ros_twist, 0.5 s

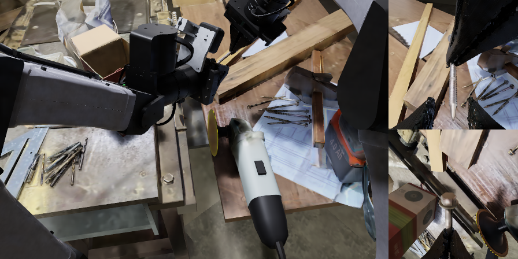R 447 2 183, 14 42 -89, -51 -75 -43, 4. L 407 33 164, 77 -53 -34, -56 -83 2, 31. Camera -83 0 567, 63 12 -77, 11 -99 -6

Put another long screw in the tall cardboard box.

right_twist: {linear: {x: 0.001, y: 0.000, z: 0.000}, angular: {x: 0.00, y: 0.00, z: 0.00}}
right_gripper: {position: 0.000}
left_twist: {linear: {x: 0.001, y: -0.001, z: -0.001}, angular: {x: 0.00, y: 0.00, z: 0.00}}
left_gripper: {position: 0.032}
